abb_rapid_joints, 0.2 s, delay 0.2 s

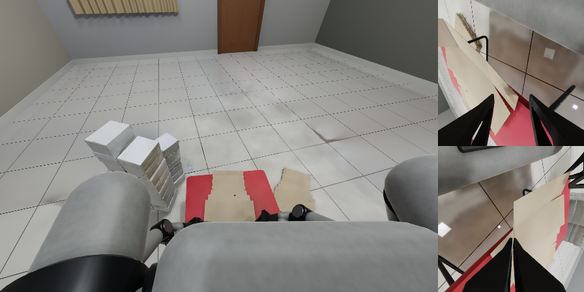R joints 2 37 -36 -73 -103 -39 10, 307 -113 56, 10 66 -74, 24 71 67, 1. L joints 14 35 -23 -77 -114 -34 13, 299 130 28, 25 -61 -75, -25 71 -66, 45. Torso joints 320. Base. Camera 63 60 835, 70 -1 -71, -1 -100 0
T_ROB_R: MoveAbsJ [1.7,37.5,-36.5,-73.2,-103.1,-39.0,10.4], vmax, fine, tool0;
T_ROB_R: g_MoveTo 1.5;
T_ROB_L: MoveAbsJ [14.1,34.8,-23.1,-76.8,-114.2,-34.1,12.9], vmax, fine, tool0;
T_ROB_L: g_MoveTo 45.1;
Set_torso [320.0];
Set_base [0.0,0.0,0.0];

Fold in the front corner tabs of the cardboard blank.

T_ROB_R: MoveAbsJ [3.4,37.2,-33.6,-74.6,-104.7,-40.8,9.9], vmax, fine, tool0;
T_ROB_R: g_MoveTo 0.0;
T_ROB_L: MoveAbsJ [13.8,35.8,-26.6,-79.8,-110.4,-32.6,9.3], vmax, fine, tool0;
T_ROB_L: g_MoveTo 45.5;
Set_base [-0.1,0.1,0.0];
